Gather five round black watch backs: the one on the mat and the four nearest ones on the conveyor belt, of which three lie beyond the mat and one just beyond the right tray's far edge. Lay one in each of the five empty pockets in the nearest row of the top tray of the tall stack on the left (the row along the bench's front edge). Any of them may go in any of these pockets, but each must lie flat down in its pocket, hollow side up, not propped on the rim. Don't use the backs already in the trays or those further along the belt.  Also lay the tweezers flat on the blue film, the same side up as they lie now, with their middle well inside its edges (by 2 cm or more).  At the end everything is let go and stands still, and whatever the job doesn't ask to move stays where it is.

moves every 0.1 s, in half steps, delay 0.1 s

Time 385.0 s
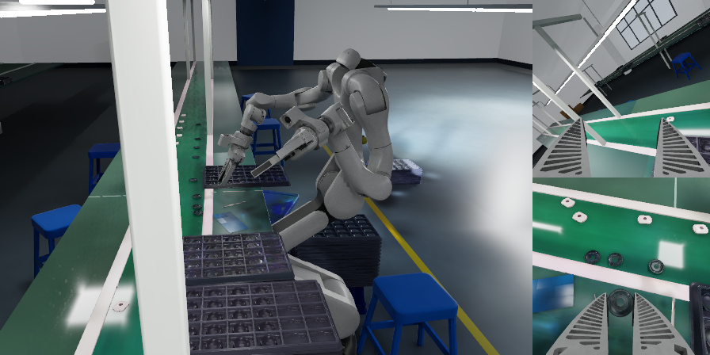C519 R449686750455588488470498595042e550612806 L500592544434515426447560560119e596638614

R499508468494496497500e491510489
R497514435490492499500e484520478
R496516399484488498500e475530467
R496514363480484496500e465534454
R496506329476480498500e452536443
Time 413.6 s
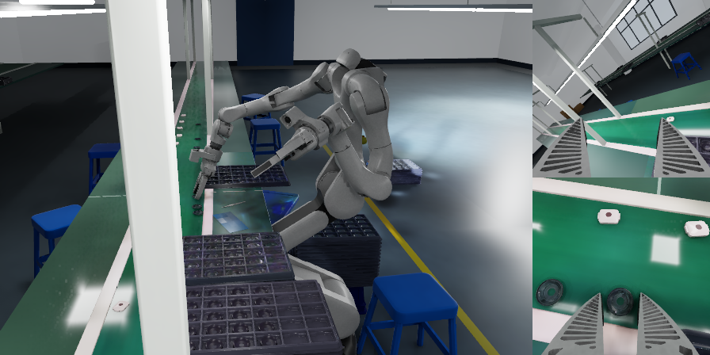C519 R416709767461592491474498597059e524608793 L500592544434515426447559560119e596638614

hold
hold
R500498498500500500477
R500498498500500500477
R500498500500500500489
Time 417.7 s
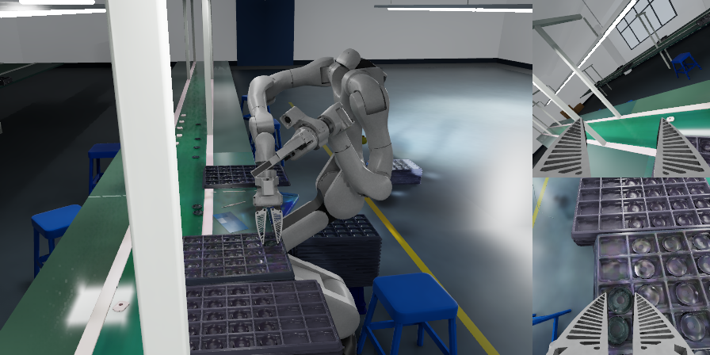C519 R507688610503590456400501494041e500586725 L500592544434515426447559560119e596638614

R507500495502494504500e503492488
hold
hold
hold
hold
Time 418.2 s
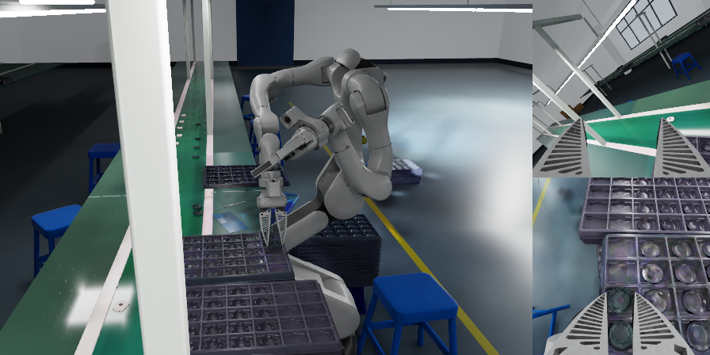C519 R509688609503590457401499490041e501584722 L500592544434515426447559560119e596638614

hold
hold
R500504498
R500508498
R502512500
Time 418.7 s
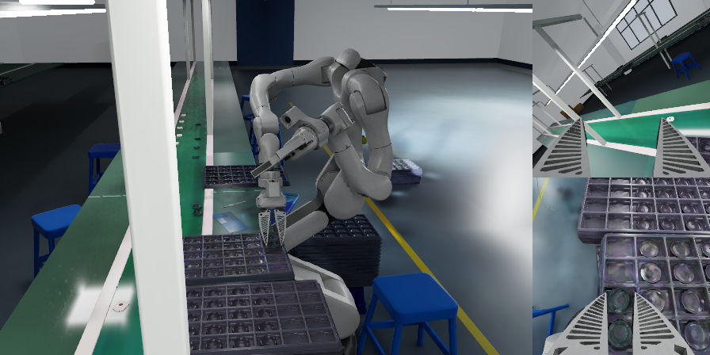C519 R508688609502590457401498490041e501584722 L500592544434515426447559560119e596638614

R504514500
R504514500
R506512501
R506514501e506520505
R504514500e506522505
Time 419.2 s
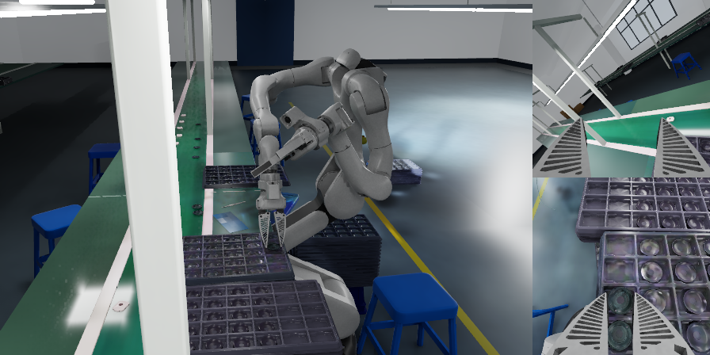C519 R508690609502590457401498490041e501585722 L500592544434515426447559560119e596638614

R506514503
R504512502
R504512500
R504514500
R504514500
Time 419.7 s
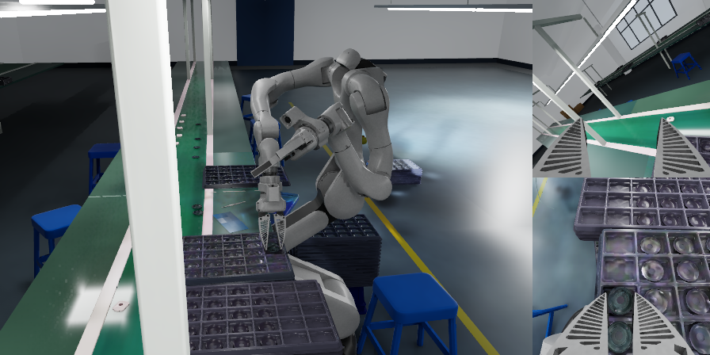C519 R508693609502590457401498490041e502588722 L500592544434515426447559560119e596638614

R504510500
R506508501
R504506500e504512504
R504504500
R506504503
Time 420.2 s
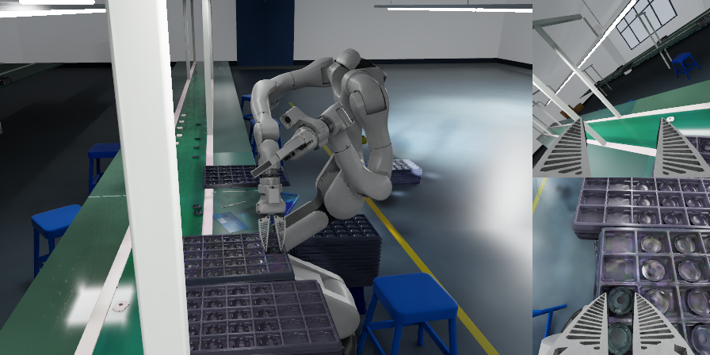C519 R508694609502590457401498490041e503589722 L500592544434515426447559560119e596638614

R504504502
R504502500
R504502500
hold
hold
hold
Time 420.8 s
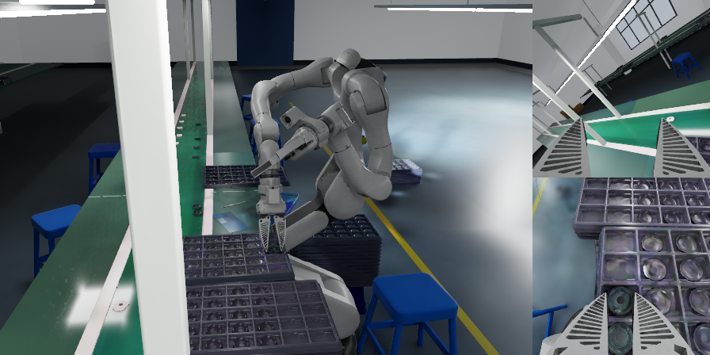C519 R508694609503590457401498490041e503590722 L500592544434515426447559560119e596638614

R502500500500500500514
R502500500500500500506
R500498500
hold
R498482500
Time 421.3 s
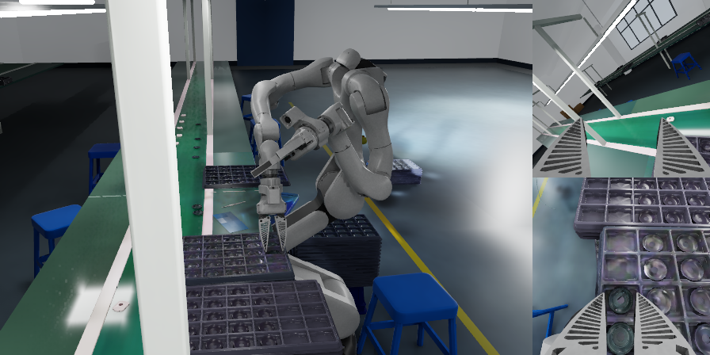C519 R509694609503590457401498490047e503590722 L500592544434515426447559560119e596638614

R500468500
R491450509500504502513
R480440520500506502513
R459438550500514502508
R442438572498522502500e470490581
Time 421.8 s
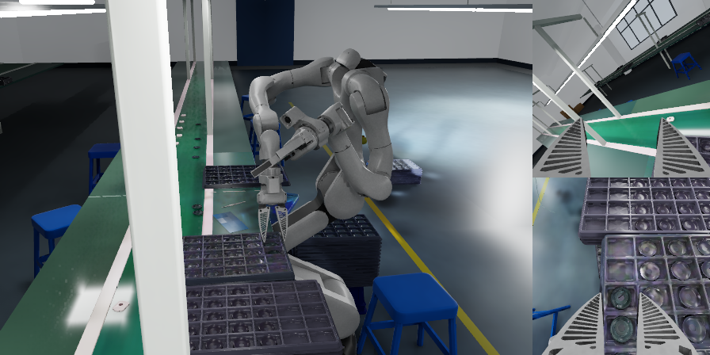C519 R508684612502590457400499494058e500586725 L500592544434515426447559560119e596638614

R456464554500516502500e482500556
R483494524
hold
hold
hold
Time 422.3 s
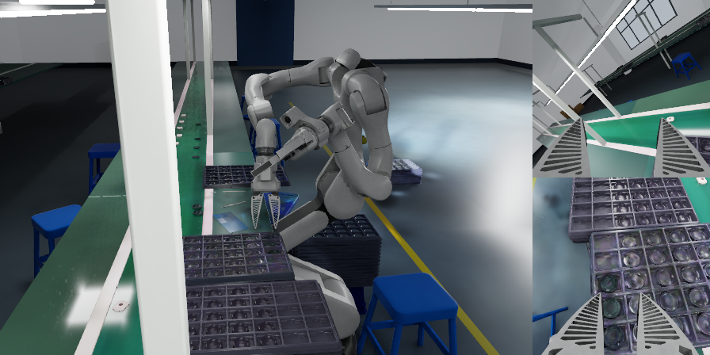C519 R501678619497590457400498502058e497586735 L500592544434515426447559560119e596638614

R490496497496504498500e501506508
R462490494489516493500e503526528
R416486499481536488500e508552555
R364496528477554486500e520576582
R319522582478570484500e535590606
R287560657483580486500e553594626
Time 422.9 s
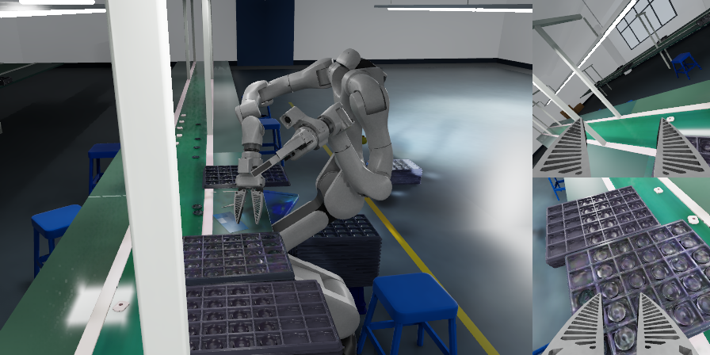C519 R475673623487582444407510536058e501597749 L500592544434515426447559560119e596638614

R278596739495586489500e572588636
R376578670501552492500e550552584
R394592712507554495500e559542587
R371592796512568499500e577536608
R420580731514548497500e558524578
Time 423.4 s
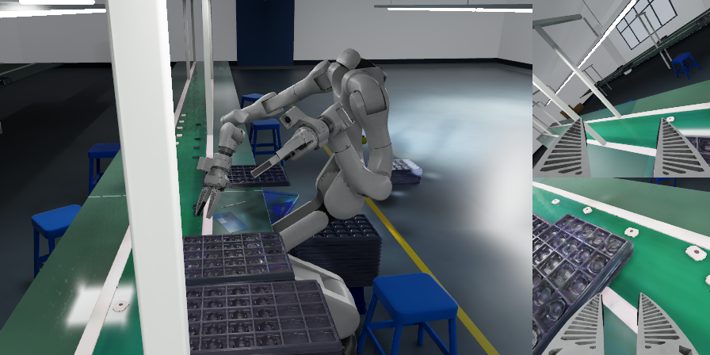C519 R435688669463582456438514578058e513611772 L500592544434515426447559560119e596638614

R456574731516540498500e557514570
R448556770520546502500e564506577
R473548702518532502500e547502555
R497536650514522499500e538498540
R490516616510518503500e527496531
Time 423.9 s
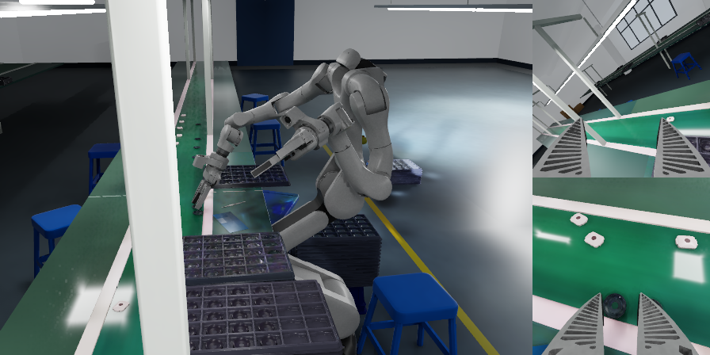C519 R422702725452586482468502595058e526614789 L500592544434515426447559560119e596638614

R494512574506512501500e516498518
R500506520
R498500504
hold
hold
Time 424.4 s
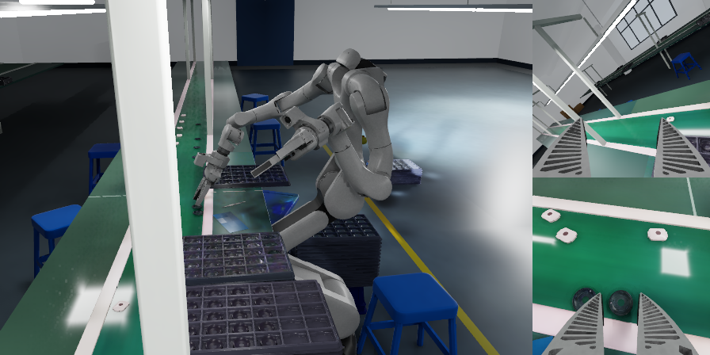C519 R421704737451586488475499597058e529613792 L500592544434515426447559560119e596638614

R498504502
R498508500
R498510500
R498510498
R500510498
R500510498
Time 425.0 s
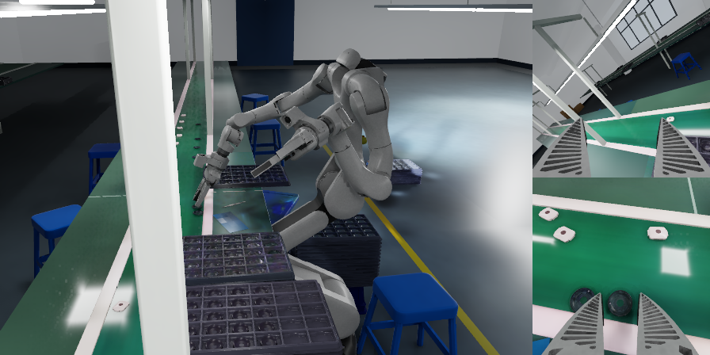C519 R420705737451586488475499597058e529614792 L500592544434515426447559560119e596638614

R500510500
R500512500
R500512498
R500512498
R500508498
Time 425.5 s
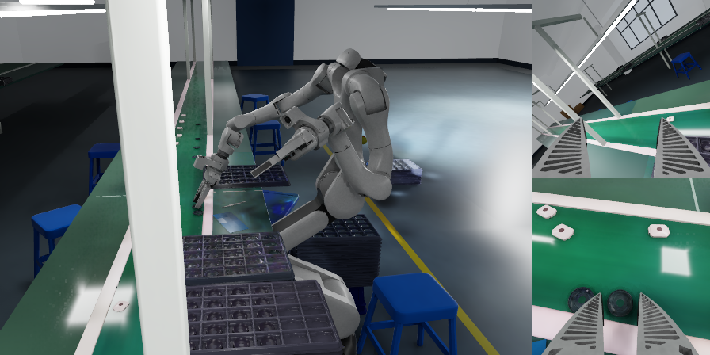C519 R420707737451586488475499597058e529615791 L500592544434515426447559560119e596638614

R500506500
R500506500
R500506500
R500504498
R500504498
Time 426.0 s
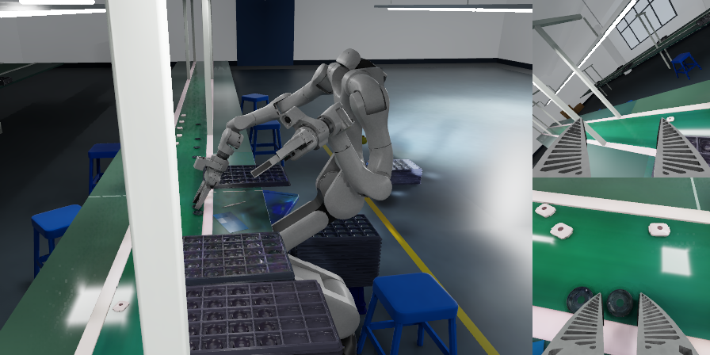C519 R420708737451586488475499597058e529615791 L500592544434515426447559560119e596638614

R500504498
R500504500
hold
R500504500
hold
hold
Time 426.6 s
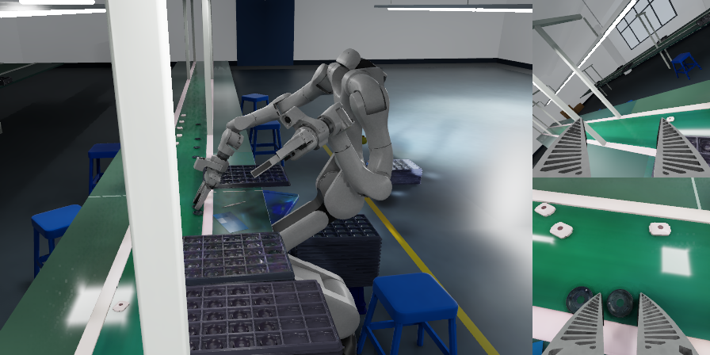C519 R420709737451586488475499597058e529615791 L500592544434515426447559560119e596638614

R500500500
hold
R502498500
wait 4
R500498500500500500478
R500498500500500500478
R500498500500500500489
R500498500500500500495
R500486500500500500495
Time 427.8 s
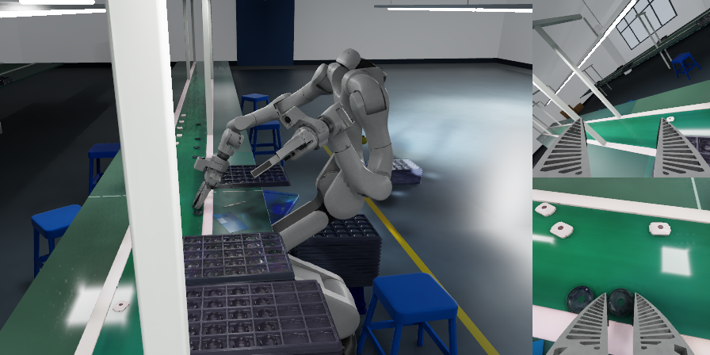C519 R421708737451586488475499597041e529615791 L500592544434515426447559560119e596638614

R500472500500500500495
R505454490500496500505
R508440481500494502500
R523432452500486502500
R539434430500480502500
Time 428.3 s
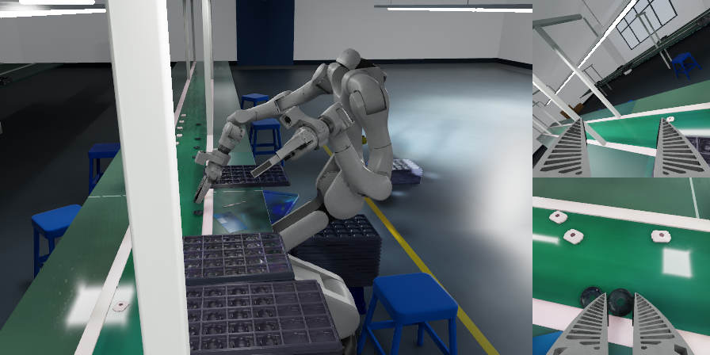C519 R423699733451586486472499596041e529613793 L500592544434515426447559560119e596638614

R545432418500476502500
R545434418500476502500
R543430418500476502500
R545430416500476502500
R523456448500486502500
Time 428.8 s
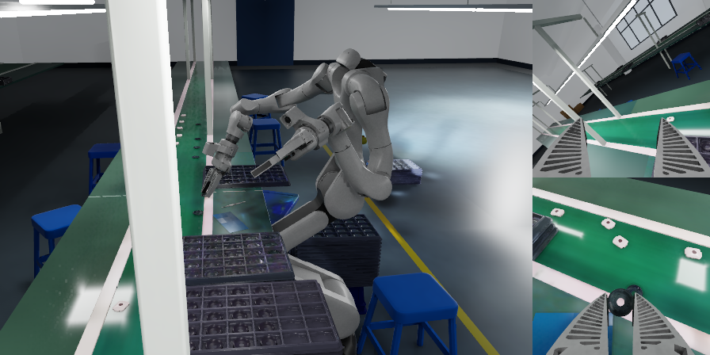C519 R436684713455586477454499589041e527610794 L500592544434515426447559560119e596638614

R502480480
R496494498
R498496500
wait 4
R499500488498498500500e498502496
R505506452494494497500e490506483
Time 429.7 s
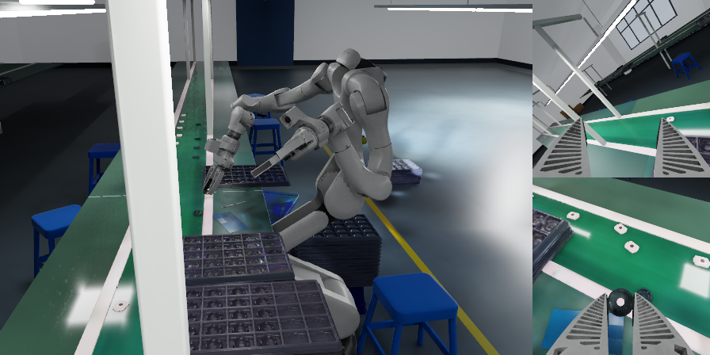C519 R438680708456586475450499586041e524610791 L500592544434515426447559560119e596638614

R514512403488486497500e478512464
R523512352484480494500e468516442
R537506313481474494500e458516421
R553498282478466496500e453512405
R574494264480460496500e451504392
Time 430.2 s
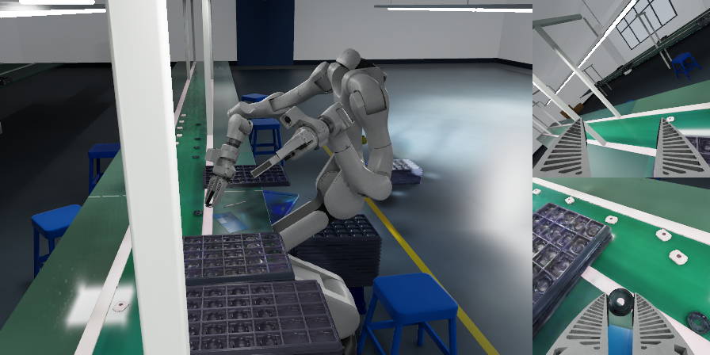C519 R446683676466584458436512576041e518612779 L500592544434515426447559560119e596638614

R597486257484454498500e450494378
R613478264488450503500e455482373
R629480282491446507500e463472372
R634486309495444512500e471464374
R635492341501446514500e480458379
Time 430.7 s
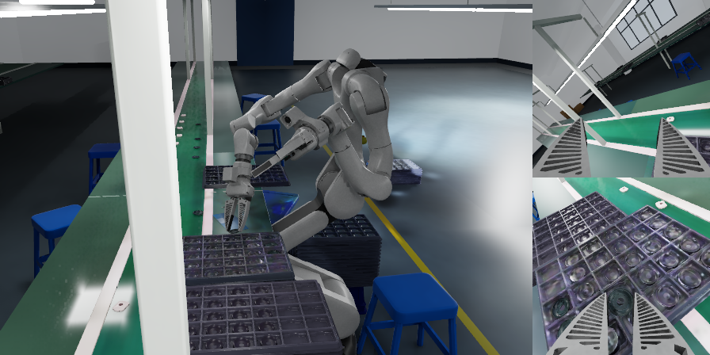C519 R476683621489580440410518541041e508610750 L500592544434515426447559560119e596638614

R626498372504448517500e489454388
R611502403504450519500e498454401
R590508431506456519500e502458420
R567510453506464519500e507464434
R546508466505474515500e507474452
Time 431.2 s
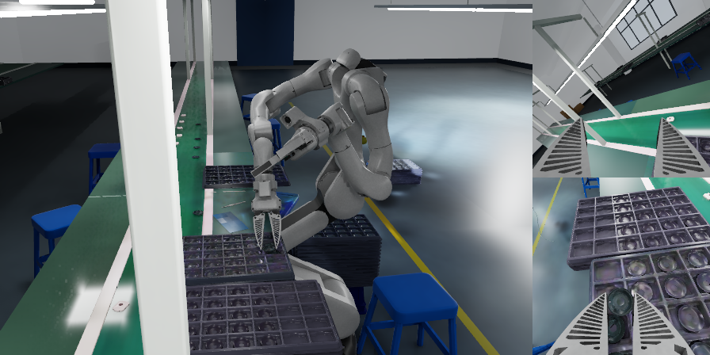C519 R506686597503582443400504500041e506600726 L500592544434515426447559560119e596638614

R526504481503484508500e505484472
R507502491500494504500e501492488
hold
hold
hold
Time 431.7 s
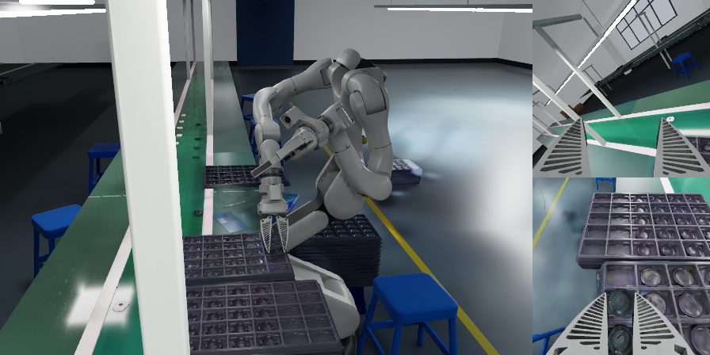C519 R510687594504583445400499491041e507597720 L500592544434515426447559560119e596638614

hold
R502506500
R502510500
R500512500
R500514502
R502512500
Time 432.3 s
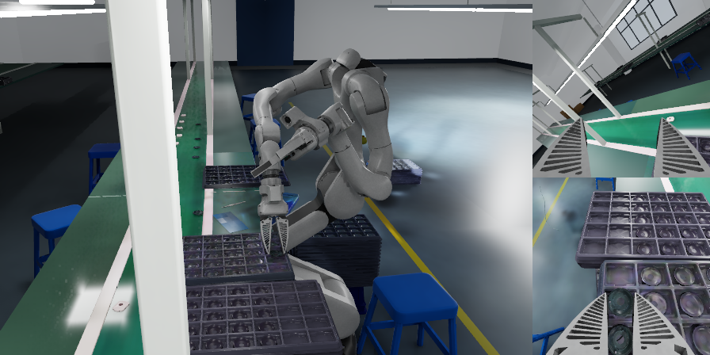C519 R510689594504583445400499491041e507597721 L500592544434515426447559560119e596638614

R502510500
R500510500
R502512500
R502512500
R502512500
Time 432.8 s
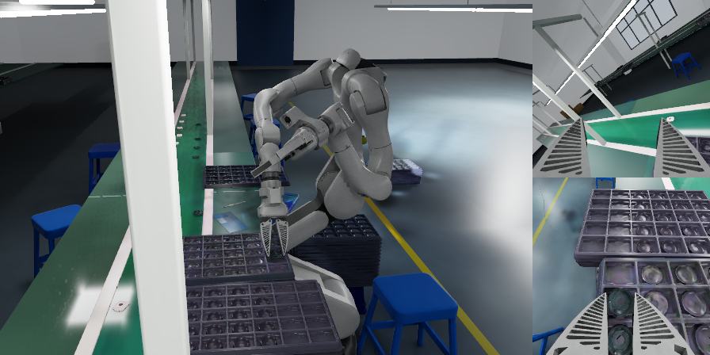C519 R510691594504583445400499491041e507598721 L500592544434515426447559560119e596638614

R502512500
R502514500
R502512500
R502510500e510514497
R502506500e510514497
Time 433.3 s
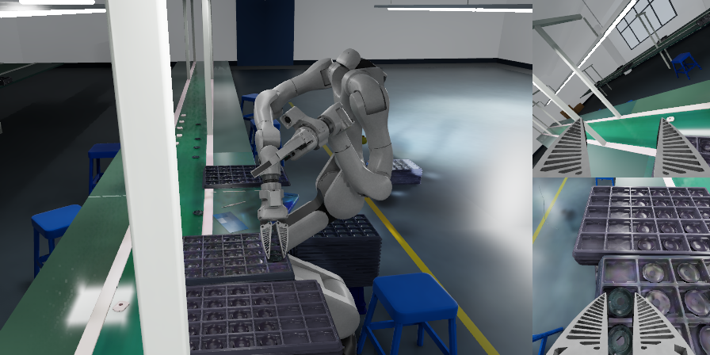C519 R510693594504583444401498490041e508599721 L500592544434515426447559560119e596638614

R502504502
hold
hold
hold
R500500500502500500514
R500500500502500500506
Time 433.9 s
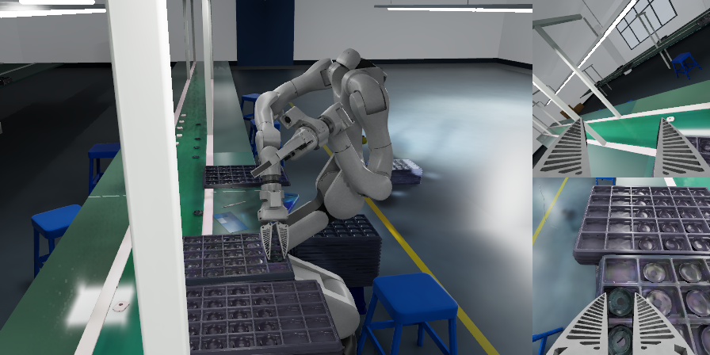C519 R510693594504583445400499491045e509601720 L500592544434515426447559560119e596638614

hold
hold
R500482498
R500468498
R493452511500504502513
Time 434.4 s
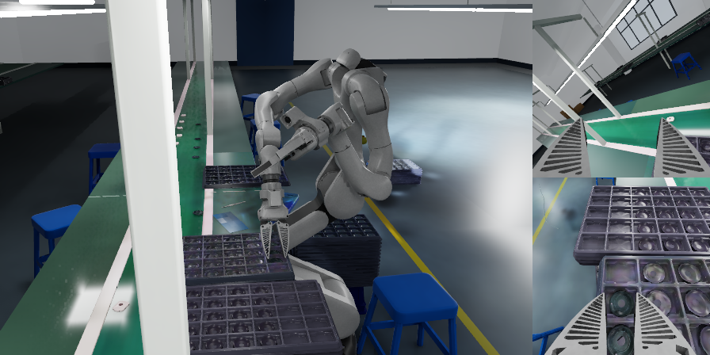C519 R511691594504583445400499490047e508600721 L500592544434515426447559560119e596638614

R484442522500506502513
R464440553500514500508
R448440575500522502500
R441444588500526502500
R447446589500526500500
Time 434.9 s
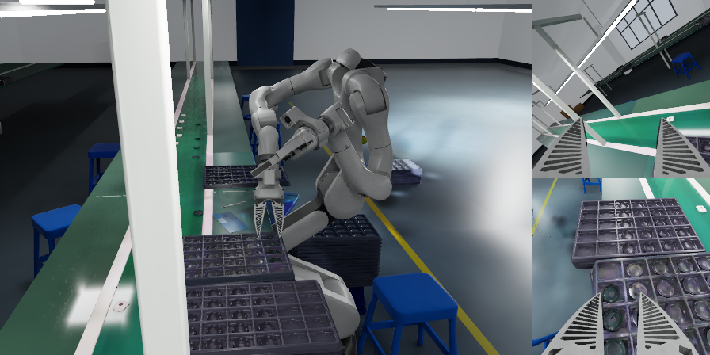C519 R503676604497583444400498503058e503597731 L500592544434515426447559560119e596638614

R446448591500526500500
R447448589500524502500
R468474555502514500500
R492496521
R502502504
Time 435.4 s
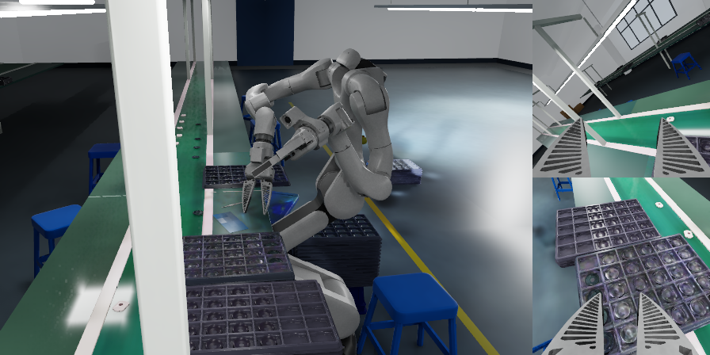C519 R492664620486582445402497521058e500597746 L500592544434515426447559560119e596638614

hold
hold
R488502503498504500500e503508508
R453506509490520495500e513528526
R403518528485538490500e529552551
R356542568481556488500e547572575
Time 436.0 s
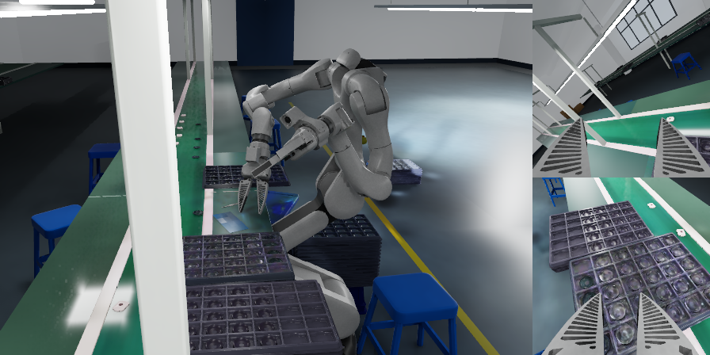C519 R484664622483580443404500529058e502601751 L500592544434515426447559560119e596638614

R324578625483570488500e567582595
R316614690491578489500e585580607
R327640752499582492500e597570611
R412598670503548494500e565540569
R434602694508546497500e568528565
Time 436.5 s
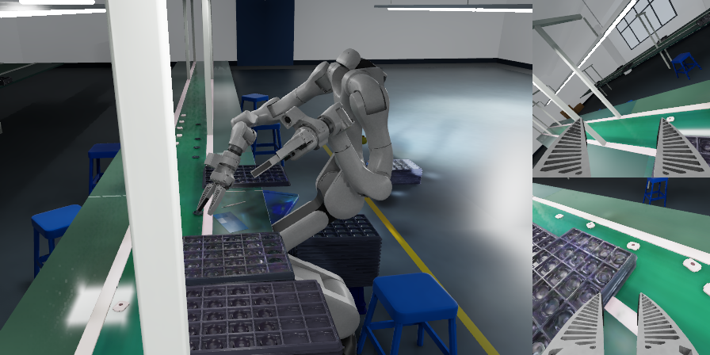C519 R440682659455576453437510577058e518617772 L500592544434515426447559560119e596638614

R418600751512556501500e580524579
R454580688512538499500e559514556
R482570671512530499500e553508548
R474552676512532503500e553502548
R489548650512524501500e544500539
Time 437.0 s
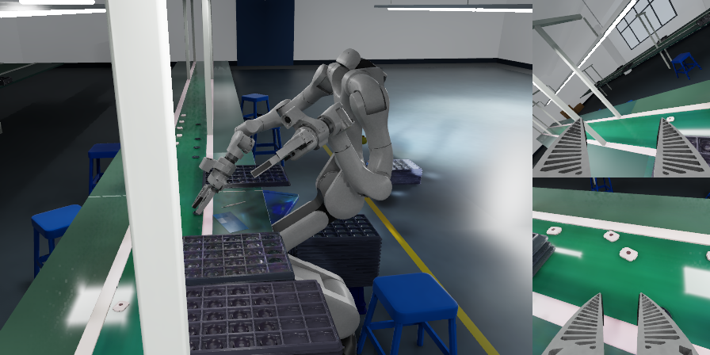C519 R425699706441578478468503595058e531621786 L500592544434515426447559560119e596638614

R503526565506510501500e520500518
R502510516
R502504500
R502502498
hold
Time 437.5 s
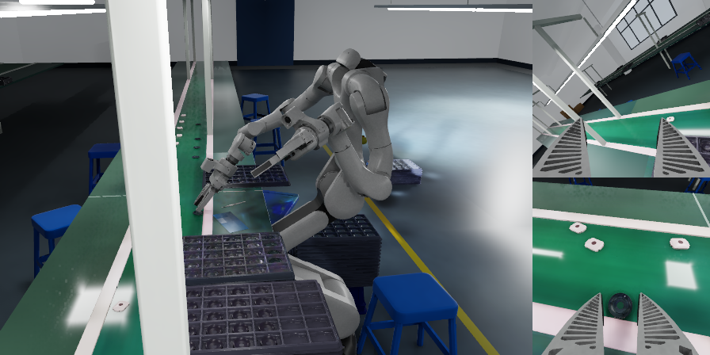C519 R424703720439578485475499597058e536621790 L500592544434515426447559560119e596638614

R502502498
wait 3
R500504500
R500508500
R500510500
R500512500
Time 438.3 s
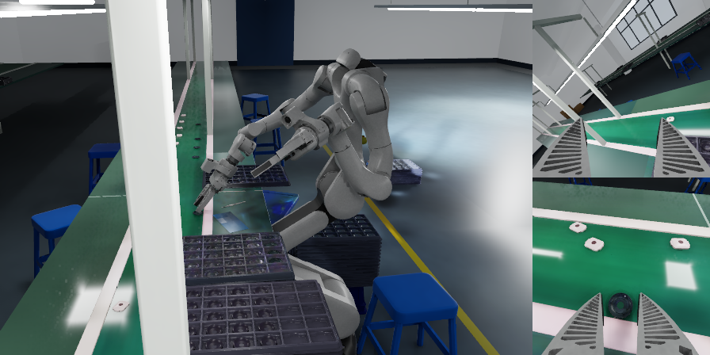C519 R424704720439578486475498597058e536621790 L500592544434515426447559560119e596638614

R500512500
R500512500
R502512500
R502512500
R502512500
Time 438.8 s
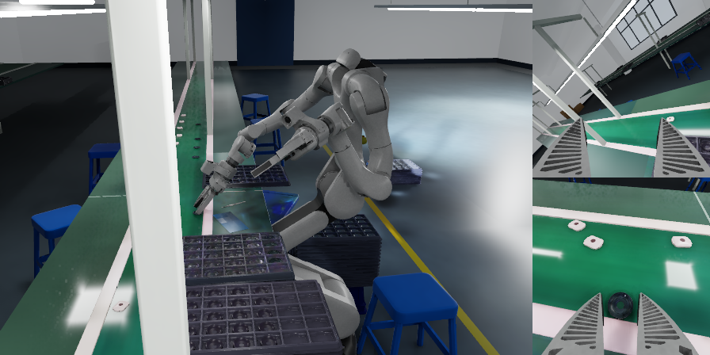C519 R423706720439578486475498597058e536621789 L500592544434515426447559560119e596638614

R502512500
R502510500
R502508500
R502506500
R502506500
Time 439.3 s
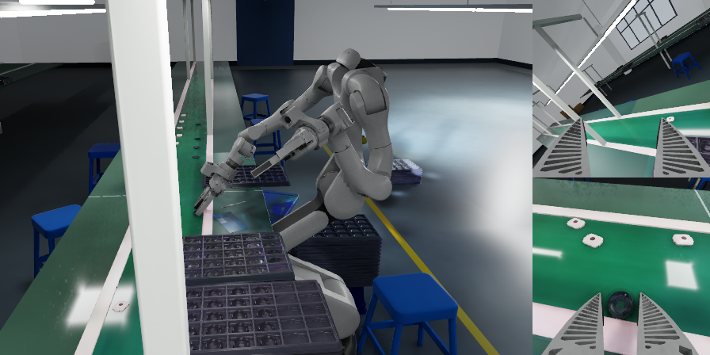C519 R423707720439578486475499597058e537622789 L500592544434515426447559560119e596638614

R502506502
R502506502
R502504502
R502504500
hold
R500502500
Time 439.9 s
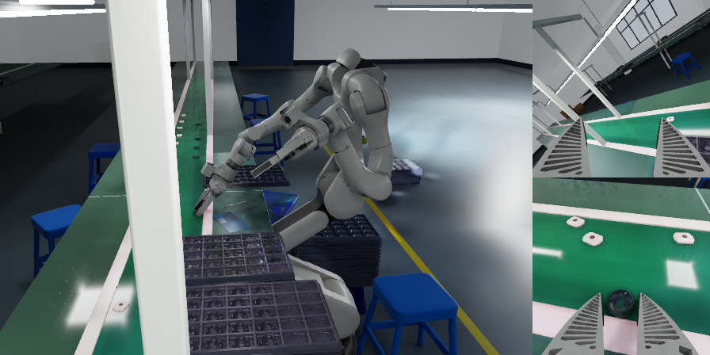C519 R424708720439578486475499597058e537622789 L500592544434515426447559560119e596638614

hold
hold
R502498500
R502496500
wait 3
R500500500500500500478
R500500502500500500478
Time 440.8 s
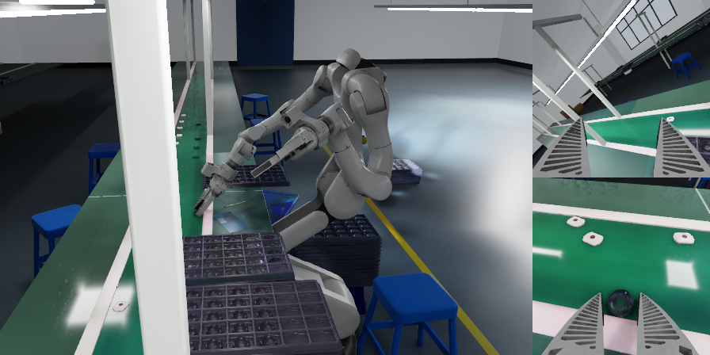C519 R424708720439578485475499597053e537622789 L500592544434515426447559560119e596638614

R500500502500500500490
R500498500
R500486500
R500474500
R505456490500498500506
